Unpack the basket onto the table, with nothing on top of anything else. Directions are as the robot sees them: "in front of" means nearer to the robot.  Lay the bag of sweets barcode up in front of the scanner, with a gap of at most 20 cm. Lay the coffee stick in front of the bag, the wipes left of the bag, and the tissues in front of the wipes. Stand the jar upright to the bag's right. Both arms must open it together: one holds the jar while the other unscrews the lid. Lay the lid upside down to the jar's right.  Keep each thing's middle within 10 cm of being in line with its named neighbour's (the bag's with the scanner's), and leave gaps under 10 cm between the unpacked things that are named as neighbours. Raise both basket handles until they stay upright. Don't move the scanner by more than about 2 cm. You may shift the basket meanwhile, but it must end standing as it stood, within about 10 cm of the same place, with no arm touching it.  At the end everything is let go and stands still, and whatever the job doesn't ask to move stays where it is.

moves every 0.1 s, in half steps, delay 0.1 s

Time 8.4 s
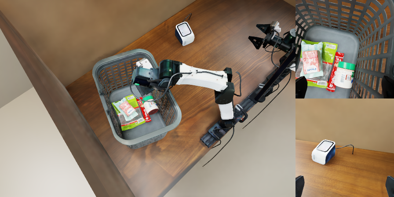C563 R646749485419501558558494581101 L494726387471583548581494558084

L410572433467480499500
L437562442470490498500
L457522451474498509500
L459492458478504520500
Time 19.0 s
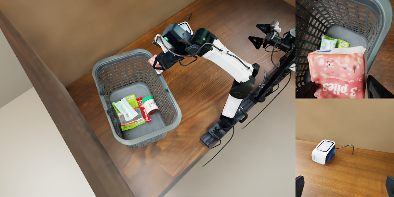C563 R646749485419501558558494581101 L513709402446582519564525573052

L620610546498494465500
L609632544494496461500
L601640545491496461500
L596644544488498461500
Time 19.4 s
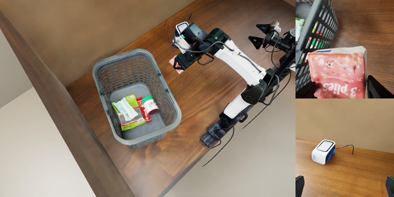C563 R646749485419501558558494581101 L535723411462590520569514571052

L597646543485498462500
L600644539484498463500
L603644536483498465500
L606648529481498466500
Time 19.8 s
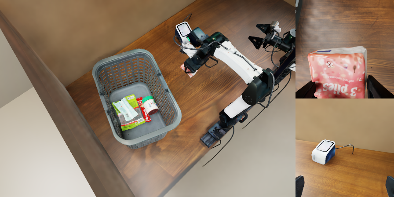C563 R646749485419501558558494581101 L552744418478597514573507568052

L607654522479498466500
L602666509474496468500
L597674500473496470500
L577672486475494477500
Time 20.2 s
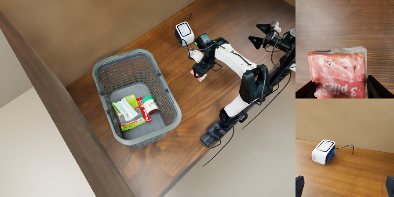C563 R646749485419501558558494581101 L568765424490599508576502565052

L557666475477494481500
L536638470480494486500
L524614468483496489500
L517574473486498491500
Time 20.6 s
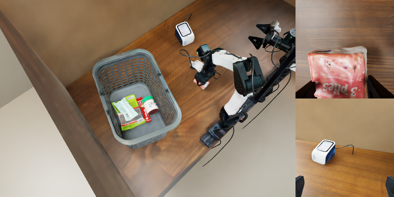C563 R646749485419501558558494581101 L575787425496600503575501566052

L516550472486498491500
L515536473488500493500
L515534476488500493500
L515534476488500493500
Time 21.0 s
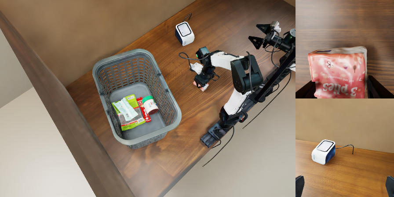C563 R646749485419501558558494581101 L575790424497600502575501567052

L515534476490500494500
L512528479492500494500
L507514488495500496500
L503506497
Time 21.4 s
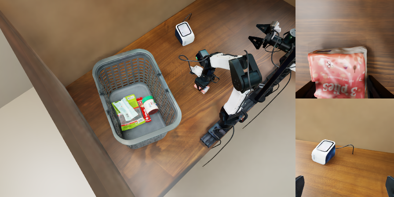C563 R646749485419501558558494581101 L577794421499600498575502567052

hold
hold
hold
hold
L498500499500500500540
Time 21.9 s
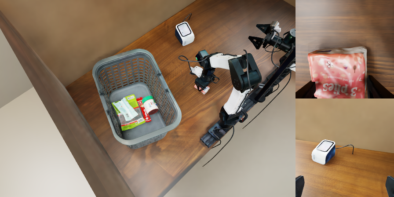C563 R646749485419501558558494581101 L577794421500600497575502567052

L498500499500500500540
L498468499500500500528
L500438500500500500509
L483384511509502505500
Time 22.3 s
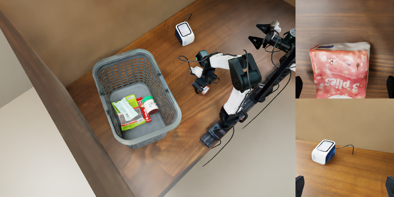C563 R646749485419501558558494581101 L578794419501600494575503566097

L458340535522504511500
L434322536531506519500
L417328522532508524500
L406336497531508529500
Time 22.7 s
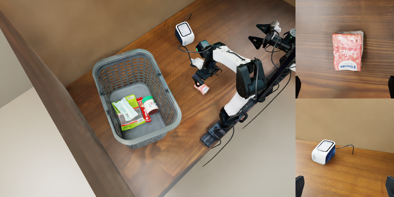C563 R646749485419501558558494581101 L573772421499600500575501567099

L401338485530510533500
L395342470526508537500
L394344461523506541500
L389350452521502541500
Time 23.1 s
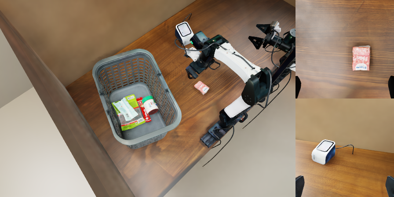C563 R646749485419501558558494581101 L558748419486598514574500567099

L389352446519498539500
L384360439516494537500
L381370440514492533500
L373398440511494527500
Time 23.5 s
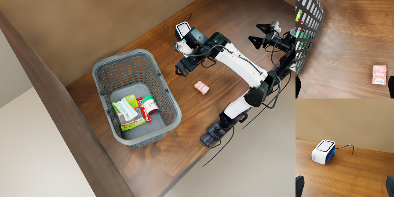C563 R646749485419501558558494581101 L538726410466591523568506574099

L367422444509496521500
L363450440504504517500
L360470440504510514500
L365502439501520511500
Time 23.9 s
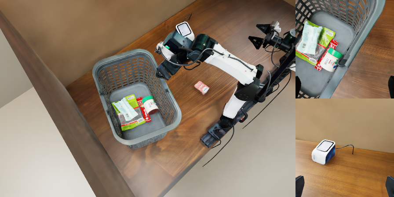C563 R646749485419501558558494581101 L513716398455586524560509579099

L367522441499528510500
L377548444499534507500
L383564446498538506500
L405586452498538499500
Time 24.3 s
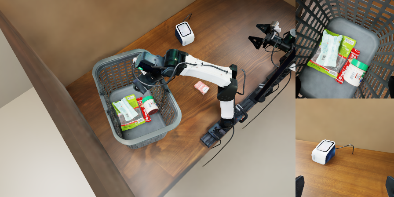C563 R646749485419501558558494581101 L490725386458587526565509575099

L418600458499536492500
L448592472500530487500
L473580485500524484500
L491536498501516493500
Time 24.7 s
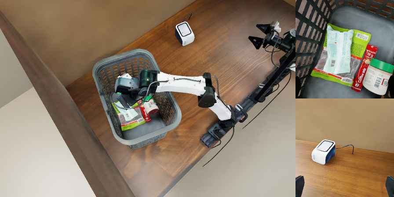C563 R646749485419501558558494581101 L478746378472591530575501566099

L493498502503510503500
L494478500504506508500
L496476499505504507500
L498480499503504505500
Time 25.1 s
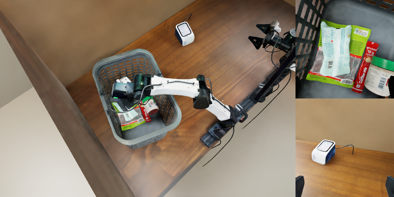C563 R646749485419501558558494581101 L477750379476592531578499562099

L497480497503504505500
L500486497
L498490499
L500496500
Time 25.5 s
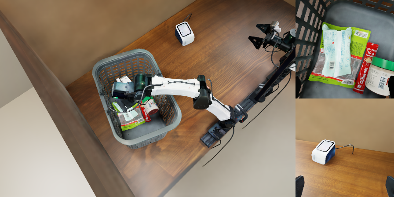C563 R646749485419501558558494581101 L477748378475591533579500561099

hold
hold
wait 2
L495528503488496498500
L488556505476496498500
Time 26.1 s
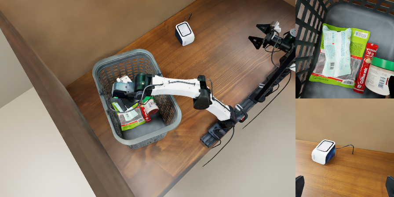C563 R646749485419501558558494581101 L477747378474591533579500561099

L485584506465492495500
L491598511458492491500
L495586506464492490500
L494592498461490491500
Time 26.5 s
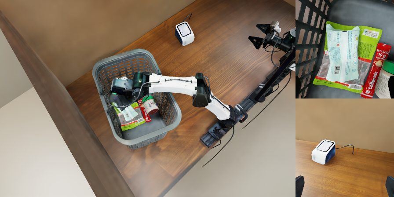C563 R646749485419501558558494581101 L474756381473594521579509560099

L490596494460488492500
L494588495464488493500
L498586496470490493500
L499574492475490495500
